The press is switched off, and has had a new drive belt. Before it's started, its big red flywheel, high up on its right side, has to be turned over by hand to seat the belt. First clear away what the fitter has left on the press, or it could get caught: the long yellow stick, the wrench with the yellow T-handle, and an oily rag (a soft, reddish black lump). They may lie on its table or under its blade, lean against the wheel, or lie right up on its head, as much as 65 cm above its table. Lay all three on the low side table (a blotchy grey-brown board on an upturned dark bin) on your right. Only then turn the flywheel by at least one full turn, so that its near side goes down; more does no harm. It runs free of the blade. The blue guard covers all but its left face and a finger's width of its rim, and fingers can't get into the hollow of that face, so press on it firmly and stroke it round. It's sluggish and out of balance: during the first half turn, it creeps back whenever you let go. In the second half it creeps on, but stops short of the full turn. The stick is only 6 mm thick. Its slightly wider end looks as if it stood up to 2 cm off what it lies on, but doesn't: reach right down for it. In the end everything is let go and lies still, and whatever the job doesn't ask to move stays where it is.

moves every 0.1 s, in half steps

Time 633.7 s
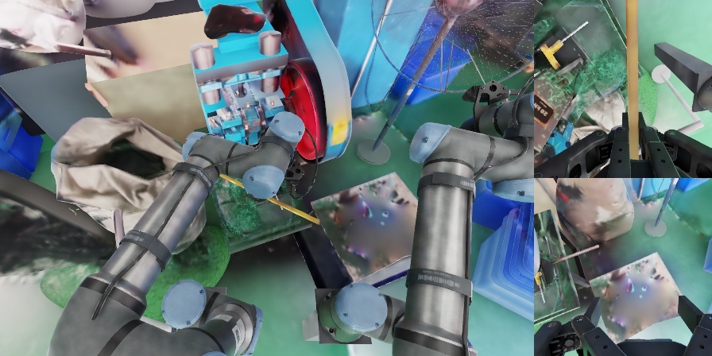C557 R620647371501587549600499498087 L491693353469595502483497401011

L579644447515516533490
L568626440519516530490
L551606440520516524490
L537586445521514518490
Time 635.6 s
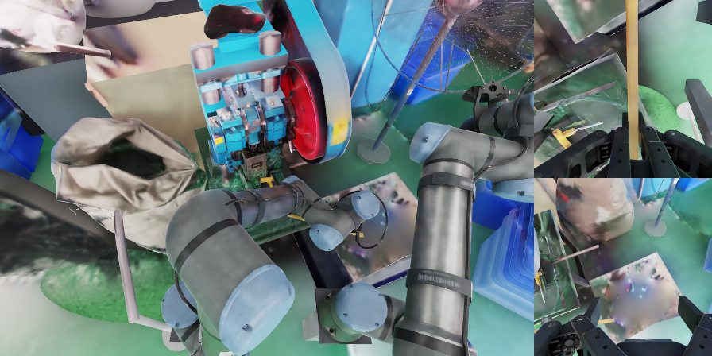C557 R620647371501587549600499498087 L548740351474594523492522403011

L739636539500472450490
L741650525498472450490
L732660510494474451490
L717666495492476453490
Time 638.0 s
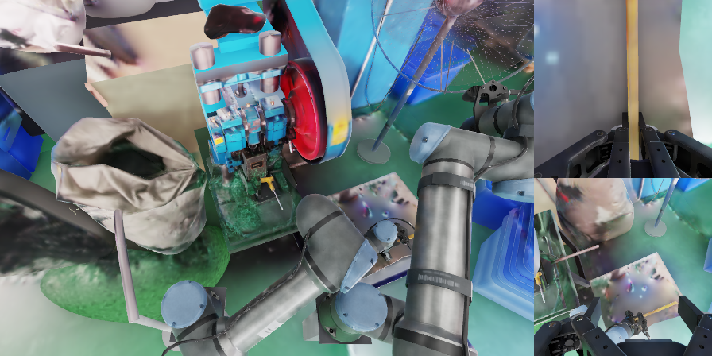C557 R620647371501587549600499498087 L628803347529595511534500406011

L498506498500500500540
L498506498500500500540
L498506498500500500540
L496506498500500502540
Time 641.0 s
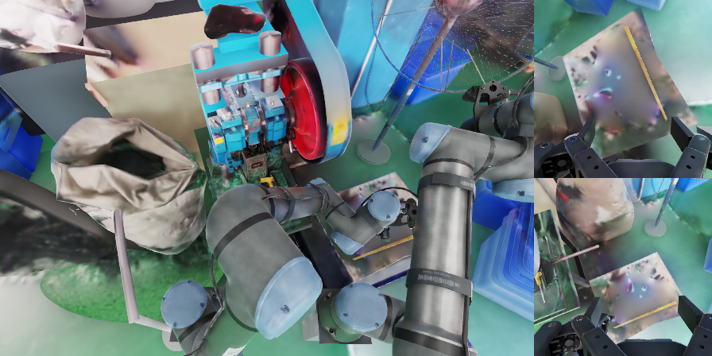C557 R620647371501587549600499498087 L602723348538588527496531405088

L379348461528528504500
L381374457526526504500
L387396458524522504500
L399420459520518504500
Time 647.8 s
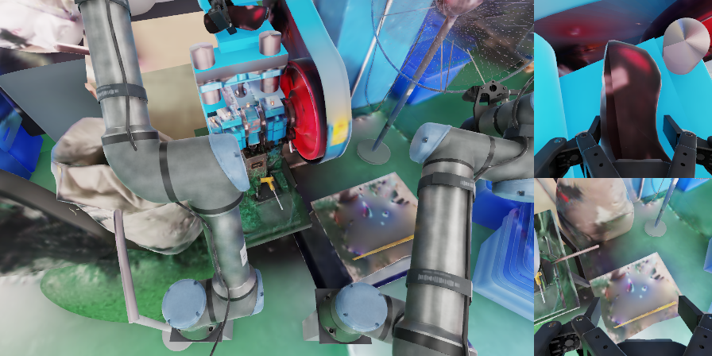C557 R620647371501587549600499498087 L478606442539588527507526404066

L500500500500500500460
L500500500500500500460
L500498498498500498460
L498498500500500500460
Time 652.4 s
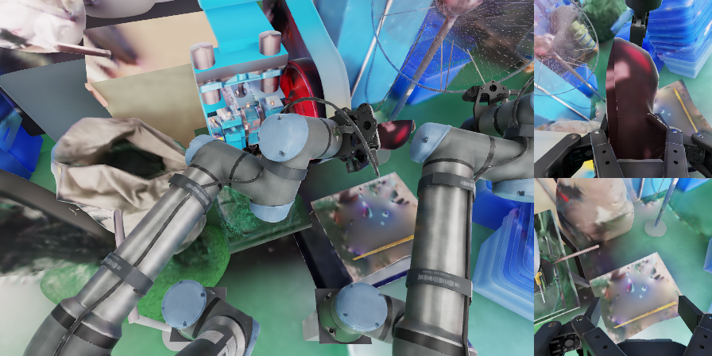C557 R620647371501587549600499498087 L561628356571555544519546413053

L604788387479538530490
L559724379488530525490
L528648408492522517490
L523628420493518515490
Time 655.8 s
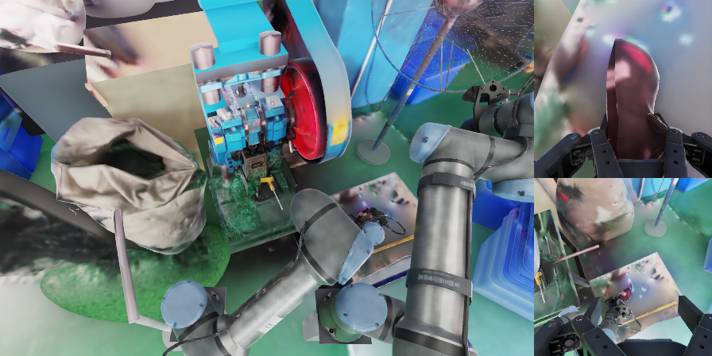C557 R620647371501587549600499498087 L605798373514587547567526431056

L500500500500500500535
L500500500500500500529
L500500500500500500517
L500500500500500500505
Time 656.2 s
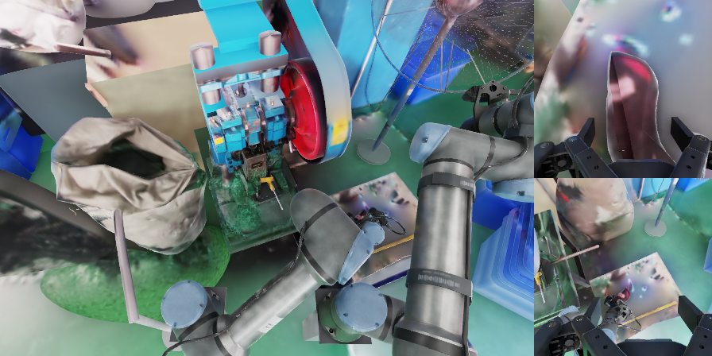C557 R620647371501587549600499498087 L605798373514587547567526431088

hold
hold
hold
hold
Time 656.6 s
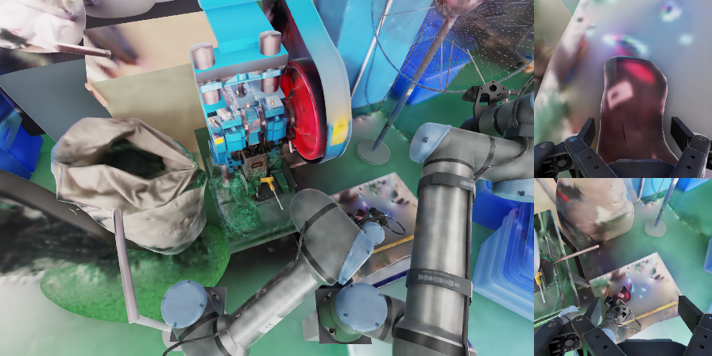C557 R620647371501587549600499498087 L605798373514587547567526431088

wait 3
L500488498
L498478496
L499466494
L499464494
L500472496
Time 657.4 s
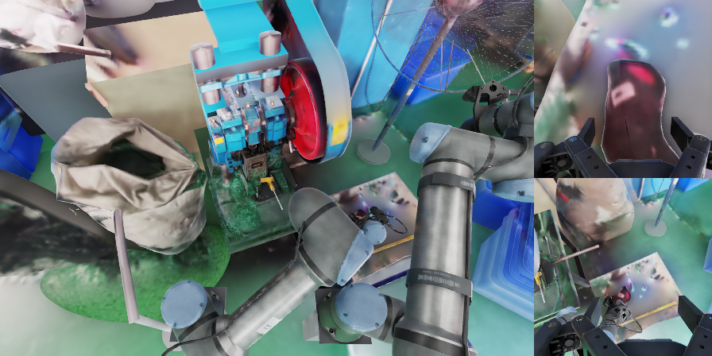C557 R620647371501587549600499498087 L605793373514587547567526431088

L499474494
L499472494
L499464492
L501464494
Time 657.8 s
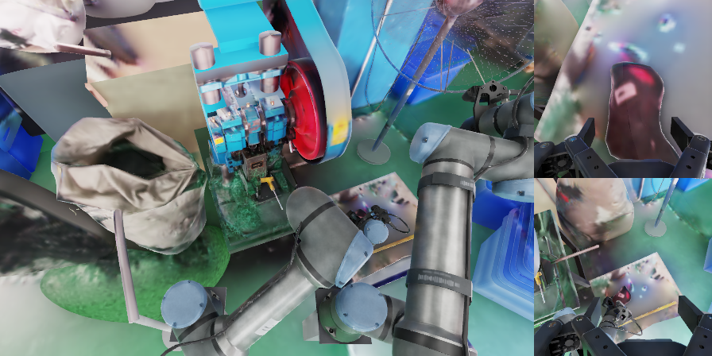C557 R620647371501587549600499498087 L605788371514587547567526431088

L500474496
L498474496500500500460
L499472494500500500460
L499464494500500500460
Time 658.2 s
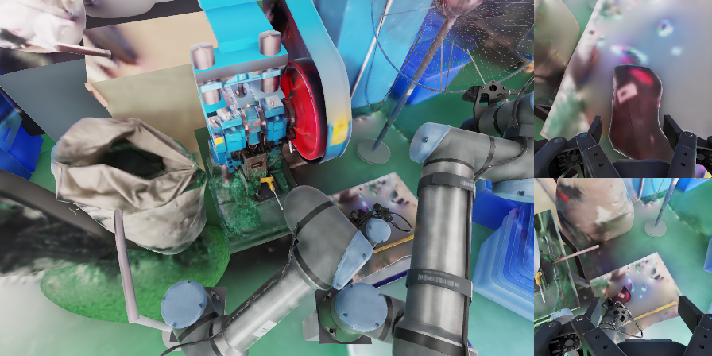C557 R620647371501587549600499498087 L604783371514587547567526430066

L499464494500500500460
L499464494500500500460
L499466492500500500465
L500478496500500500477
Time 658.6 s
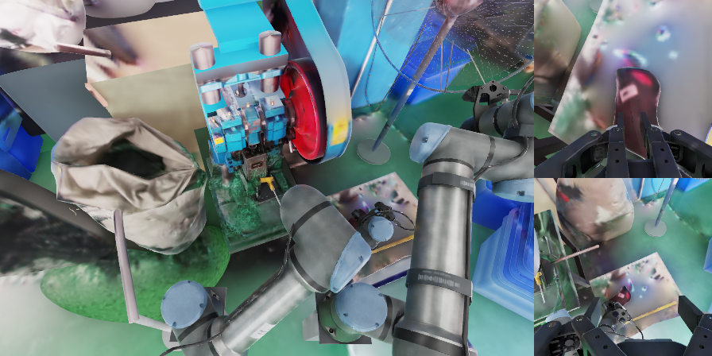C557 R620647371501587549600499498087 L604778369514587546567526430017

L500488498500500500492
hold
L500496500
hold
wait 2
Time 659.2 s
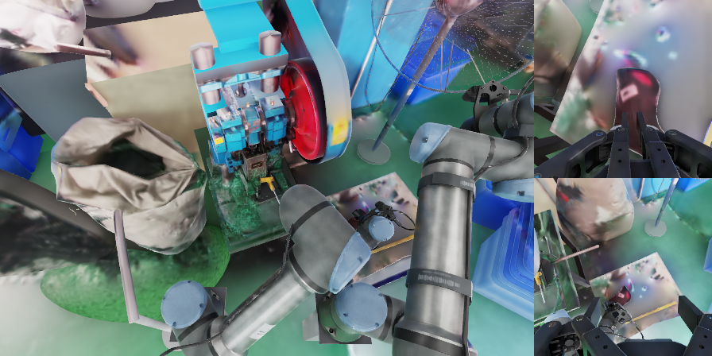C557 R620647371501587549600499498087 L604777369514588546567526430012

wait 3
L502492502
L501468506502496496500
L501434512503494492500
L498396518505490486500
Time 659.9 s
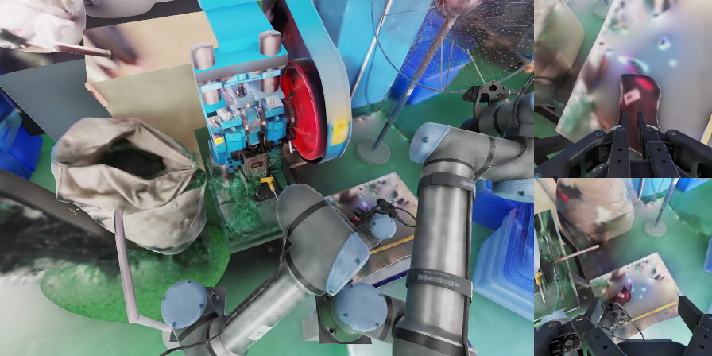C557 R620647371501587549600499498087 L604769370516586548569525432012

L496362522506488482500
L490332521508484479500
L480308520508482477500
L467288515510480475500
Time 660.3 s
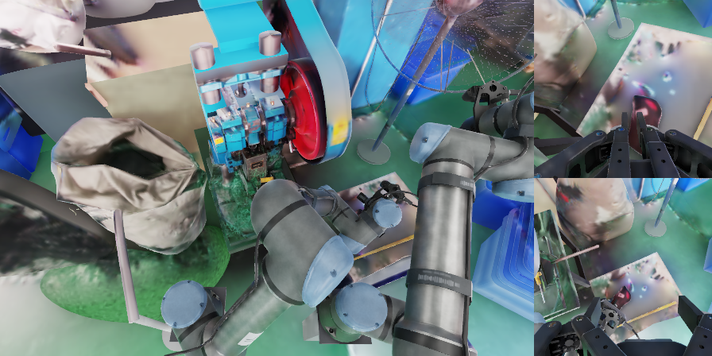C557 R620647371501587549600499498087 L602738374522581554578518441012

L453272508511480471500
L438262499513478467500
L423260487511478465500
L406262476511476465500
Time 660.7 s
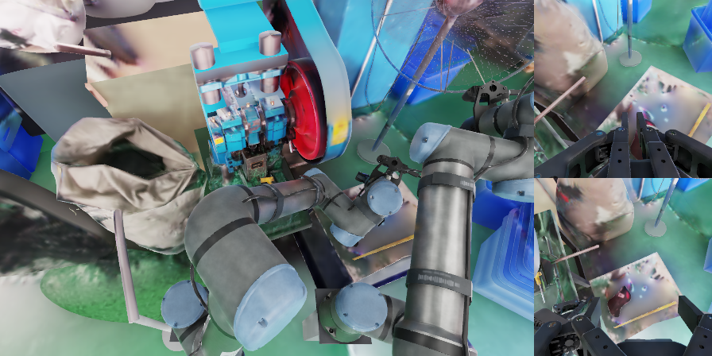C557 R620647371501587549600499498087 L591695373530571563588505453012

L393268464511476463500
L380278453511478461500
L371292440511478461500
L363310432511480461500
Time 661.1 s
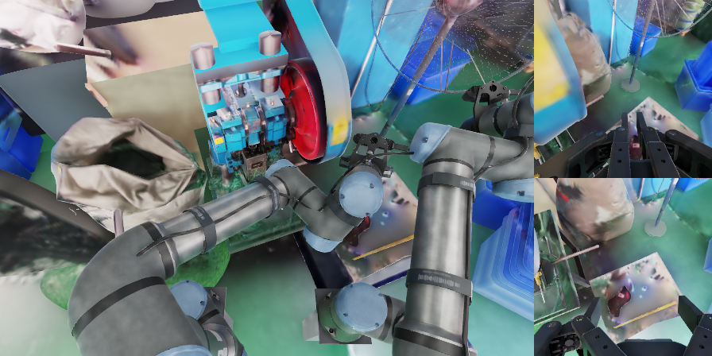C557 R620647371501587549600499498087 L569655364536558573593485465012

L360330423511480461500
L359352419511482463500
L363374416509482463500
L369396416509484465500
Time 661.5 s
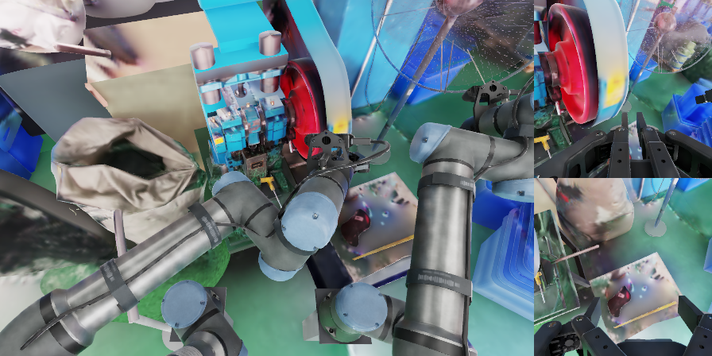C557 R620647371501587549600499498087 L544628349540543581590465474012

L376416421509486467500
L388432424509488471500
L401446433506490474500
L417460440504492478500
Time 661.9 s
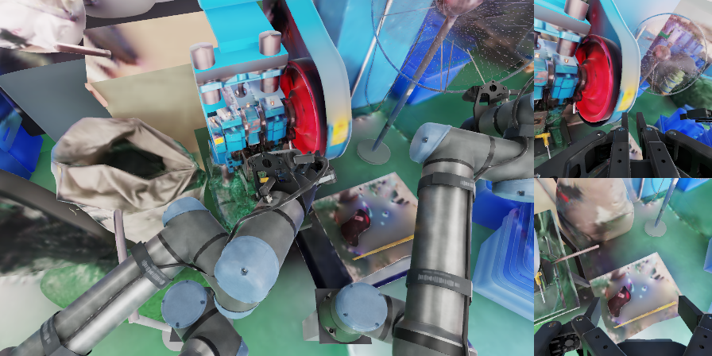C557 R620647371501587549600499498087 L524616335541532586584450478012

L434472454504494482500
L453484466503496486500
L472492479503496492500
L489498491
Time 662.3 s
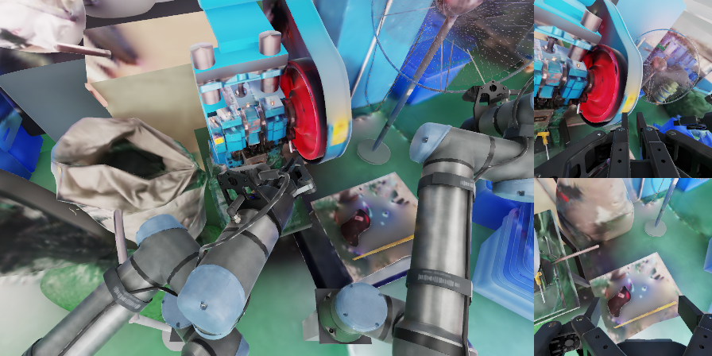C557 R620647371501587549600499498087 L516612329541527587580444479012

hold
hold
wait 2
L509498515496500500500
L527490555488494497500
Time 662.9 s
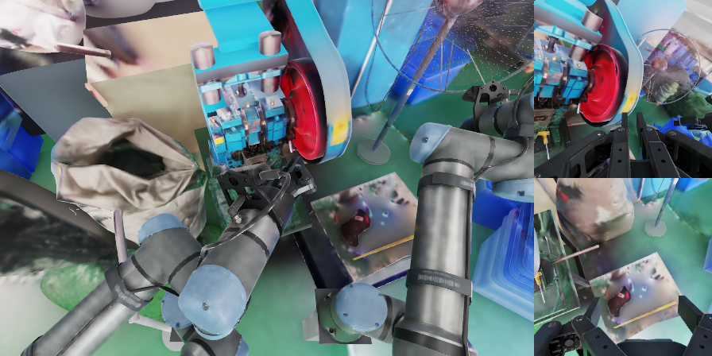C557 R620647371501587549600499498087 L517612330540528587580444481012

L546480618479486492500
L556480684469478485500
L547488739464474481500
L524504777460470476500
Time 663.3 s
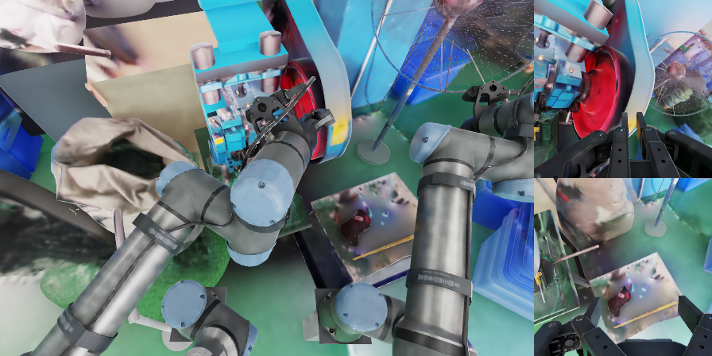C557 R620647371501587549600499498087 L525609364532541585576435503012

L490520790460468472500
L458534771462468473500
L444536724470474475500
L453528646481482484500
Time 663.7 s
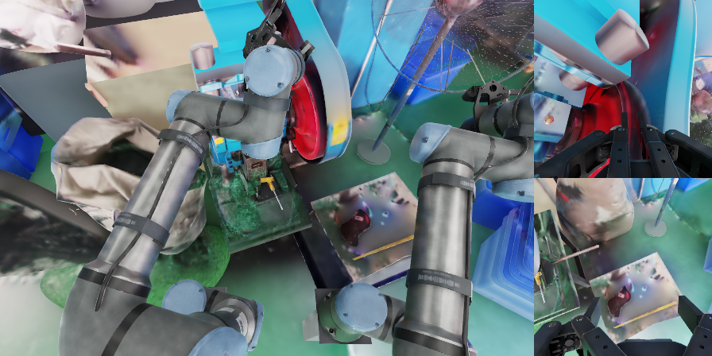C557 R620647371501587549600499498087 L519615410525555580561427531012

L476514566493492491500
L493502515
hold
hold
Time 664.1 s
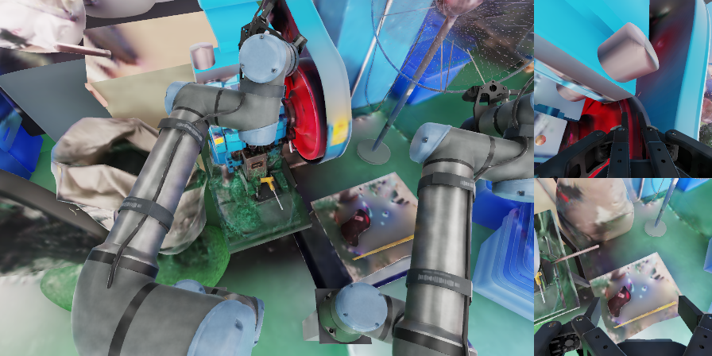C557 R620647371501587549600499498087 L517616415524556579559427533012

hold
R495510506
R480538522500496504500
R458582544497494508500
R431626558497490514500
R406660560495488516500
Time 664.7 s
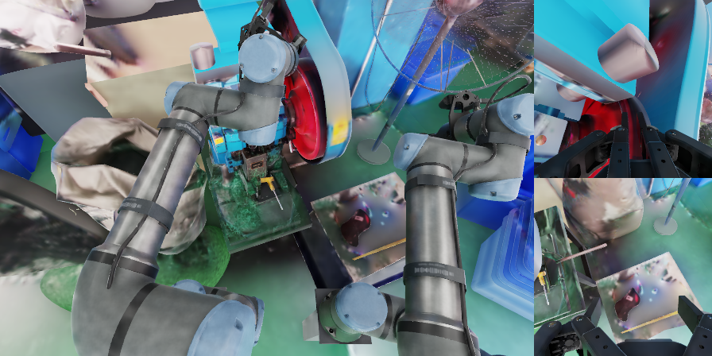C557 R612663379495588547600505502087 L517616415524556579559426533012

R385686550494486518500
R369702531492484517500
R357706503490484519500
R356700473488484519500
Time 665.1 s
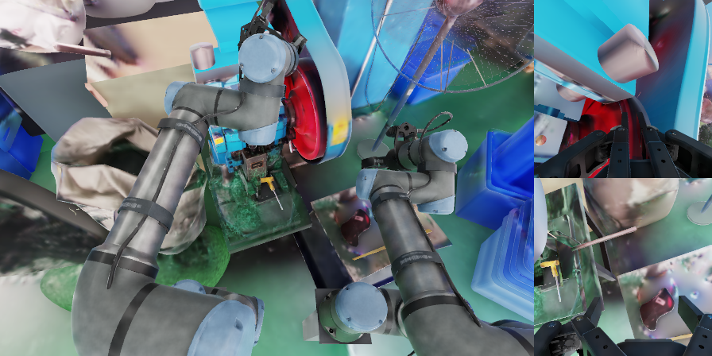C557 R588699383480589542598516512087 L517616415524556579559426533012

R362688446488484519500
R378666423489486515500
R399638413489486513500
R421608415489490511500
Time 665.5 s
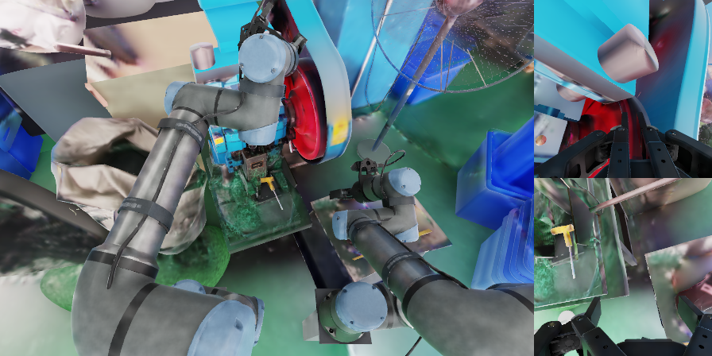C557 R567728370468589533595527519087 L517616415524556579559426533012

R444578429491492509500
R466546453493496505500
R486520479
R497506494
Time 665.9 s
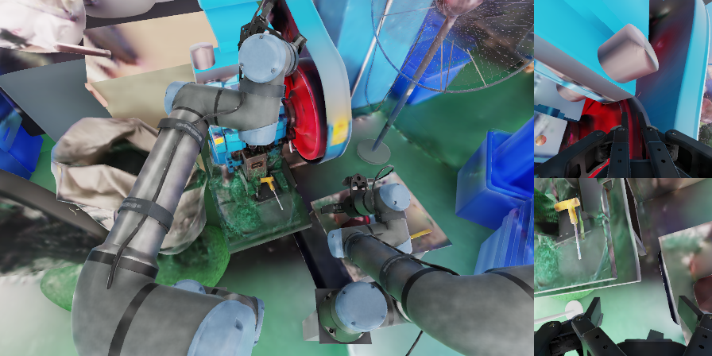C557 R561736362465589529593530520087 L517616415524556579559426533012

hold
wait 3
R494504503500498498500
R482512517503496494500
R467526533507494487500
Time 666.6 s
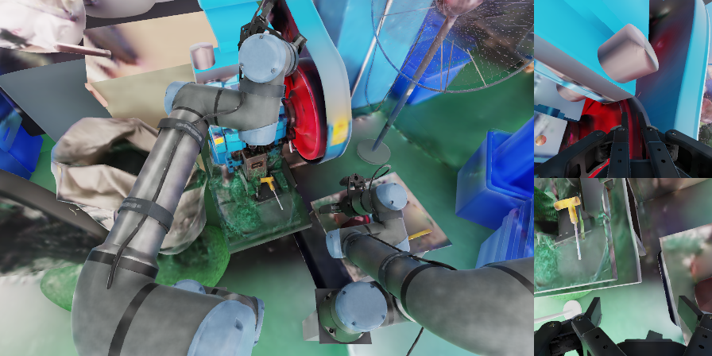C557 R559737364466589529593528522087 L517616415524556579559426533012

R448536548512492483500
R427542554516492479500
R407542556520490480500
R391538553524490480500
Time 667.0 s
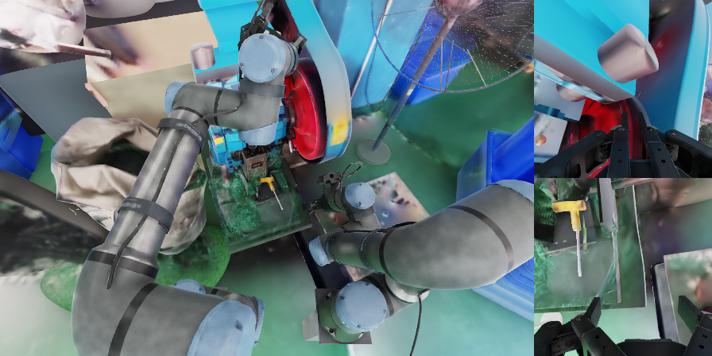C557 R545744374475589538595514529087 L517616415524556579559426533012

R384532546527490484500
R381522534529492491500
R386516520529494494500
R399508507524494498500
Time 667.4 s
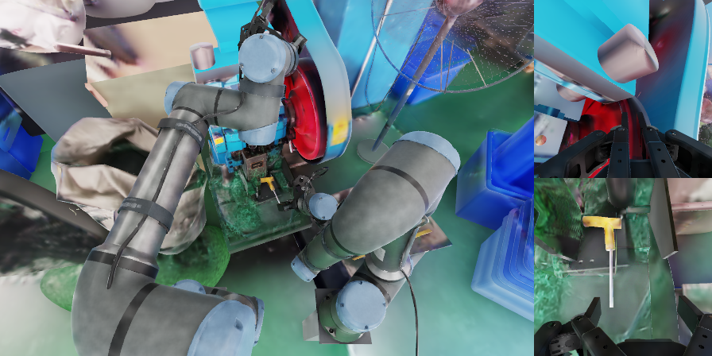C557 R524748379478583552593502535087 L517616415524556579559426533012

R422504501518496500500
R452500498512498501500
R480500500
R496500500
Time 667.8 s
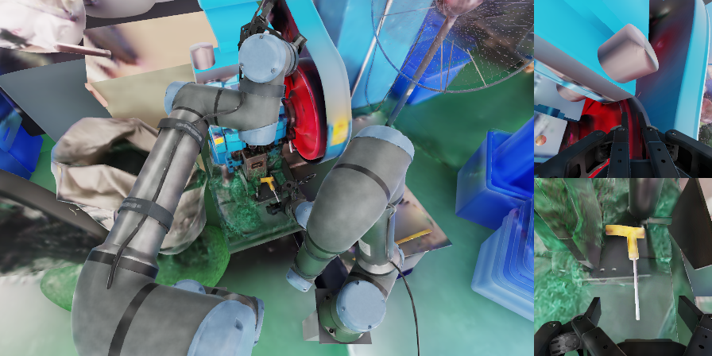C557 R516749379477579557593500537087 L517616415524556579559426533012

hold
hold
hold
R500510502500500500460
R499518506502498500460
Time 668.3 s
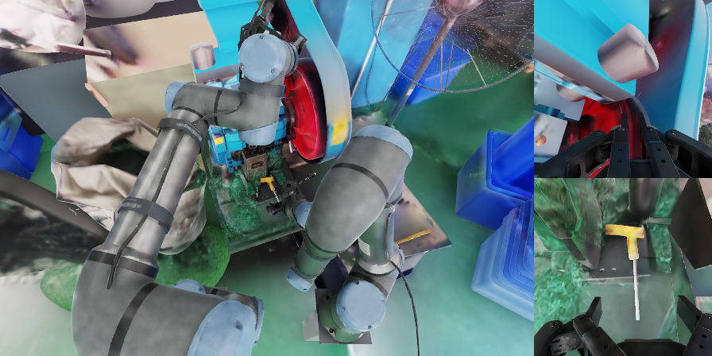C557 R516750379477579557593500537077 L517616415524556579559426533012

R497526508502498500460
R497524508502498502466
R497524510502500502482
R497522512502500500489
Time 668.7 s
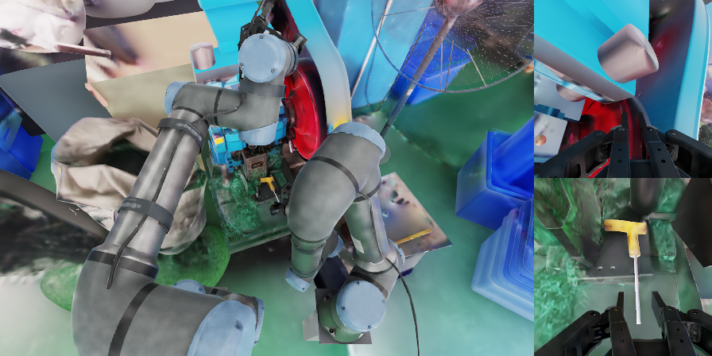C557 R515754381476578558593500538034 L517616415524556579559426533012

R495522516
R495520516
R497514512
R497512510
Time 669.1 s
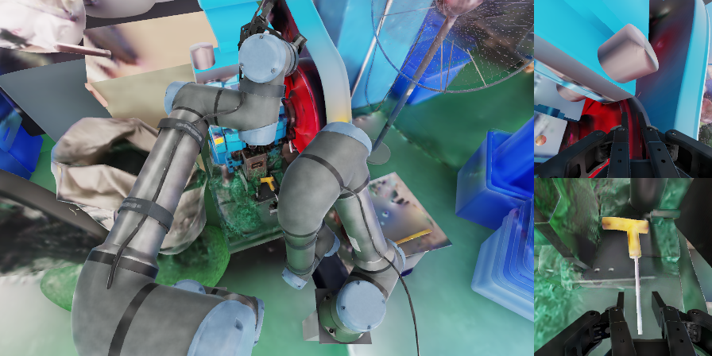C557 R514757383477578558593500538034 L517616415524556579559426533012

R495512512
R495514512
R497508506500500500466
R500502502500500500466
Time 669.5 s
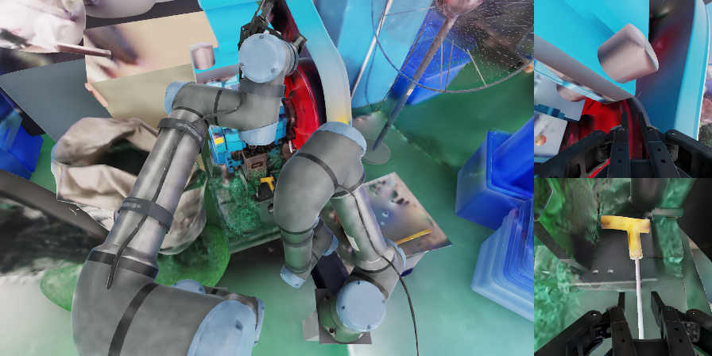C557 R514759384477578558593500538023 L517616415524556579559426533012

R500500500500500500468
R500500500500500500485
R500500500500500500495
R500498500500500500495
R500498500500500500495
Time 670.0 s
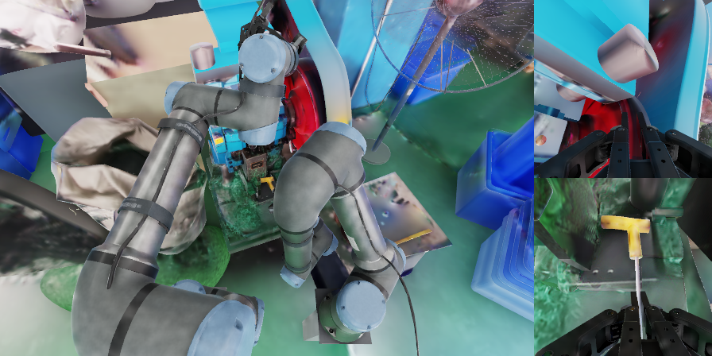C557 R514759384477578558593500538005 L517616415524556579559426533012

R500500500
hold
hold
hold
